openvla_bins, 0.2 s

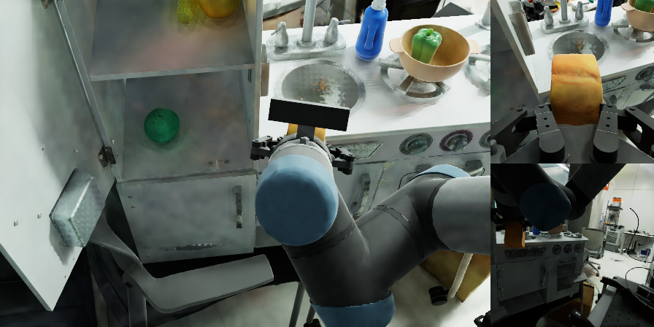R 85 -26 737, 14 -21 97, 98 15 -11, 46. Camera 725, 0 -62 -78

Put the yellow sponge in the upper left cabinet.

89 139 142 155 128 122 17
